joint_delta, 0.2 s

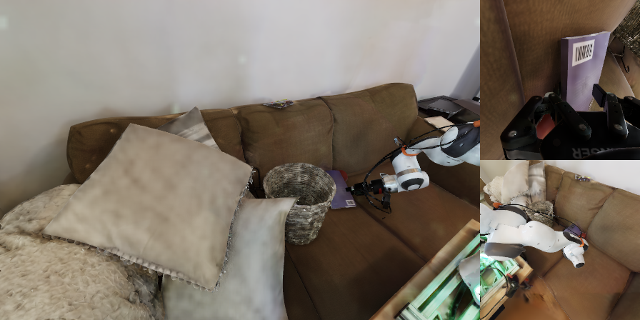R joints -52 96 8 -55 64 115 -89, 551 -293 41, 61 66 -44, -11 62 78, 61. Camera 79 707 864, 69 -45 -57, -52 -85 5

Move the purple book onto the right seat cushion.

R513510501511502520502501
